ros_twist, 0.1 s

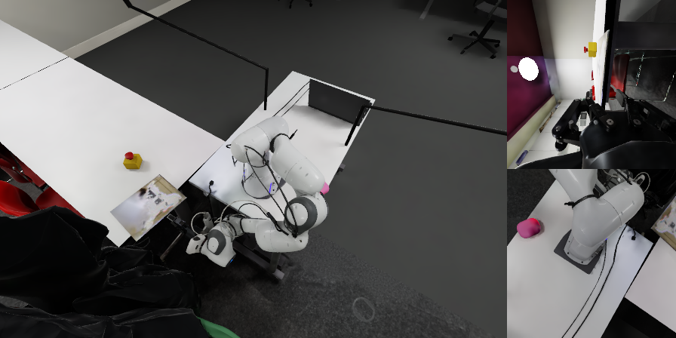R 251 363 -18, 100 1 1, 1 0 -100, 58. Camera -336 568 1052, 32 -50 -81, -84 -54 0

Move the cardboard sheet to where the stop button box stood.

twist: {linear: {x: -0.001, y: -0.002, z: -0.006}, angular: {x: 0.03, y: 0.02, z: -0.04}}
gripper: {position: 0.058}
